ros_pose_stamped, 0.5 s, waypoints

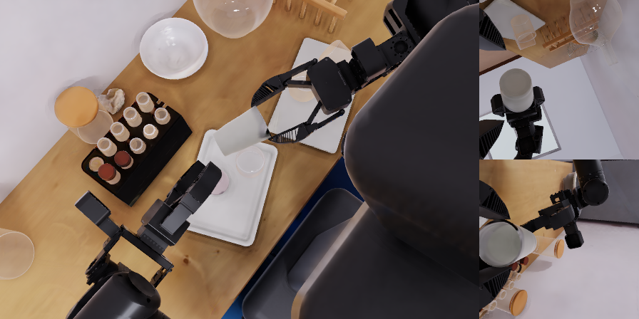R 261 -64 261, 43 88 -21, 90 -40 16, 58. L 286 42 244, 2 -100 1, -40 0 92, 80. Camera 140 150 951, 16 -20 -97, -78 -62 0
right_pose: {position: {x: 0.2613, y: -0.0637, z: 0.2610}, orientation: {x: -0.621, y: -0.467, z: -0.559, w: 0.289}}
right_gripper: {position: 0.0579}
left_pose: {position: {x: 0.2857, y: 0.0416, z: 0.2442}, orientation: {x: 0.690, y: -0.138, z: 0.152, w: 0.694}}
left_gripper: {position: 0.0799}

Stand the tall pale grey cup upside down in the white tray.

right_pose: {position: {x: 0.2592, y: -0.0321, z: 0.2670}, orientation: {x: -0.524, y: -0.475, z: -0.628, w: 0.325}}
right_gripper: {position: 0.0447}
left_pose: {position: {x: 0.2904, y: 0.0582, z: 0.2662}, orientation: {x: 0.661, y: -0.023, z: 0.144, w: 0.736}}
left_gripper: {position: 0.0804}
